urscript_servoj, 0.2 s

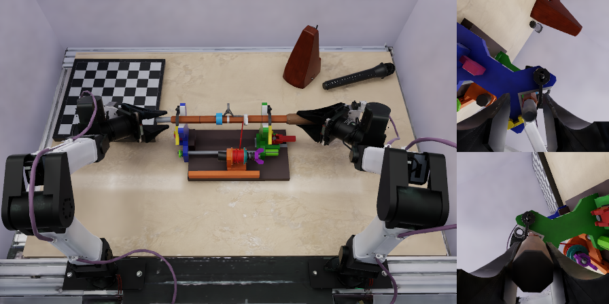R joints -9 95 37 33 -52 85, 378 -204 138, 67 69 -26, -37 0 -93, 28. L joints 2 94 44 13 47 -87, 380 173 130, 58 -70 -41, 57 -1 82, 35. Camera -165 -13 957, 48 1 -88, 0 -100 -1
servoj([-0.1532, 1.6501, 0.6423, 0.5803, -0.9123, 1.4905]) # right
rq_move(172) # right
servoj([0.0395, 1.6437, 0.7702, 0.2347, 0.8146, -1.5202]) # left
rq_move(153) # left

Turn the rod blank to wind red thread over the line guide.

servoj([-0.1462, 1.6234, 0.8217, 0.0545, -0.8904, 1.4374]) # right
rq_move(204) # right
servoj([0.0448, 1.6328, 0.6782, 0.4832, 0.8343, -1.5272]) # left
rq_move(151) # left
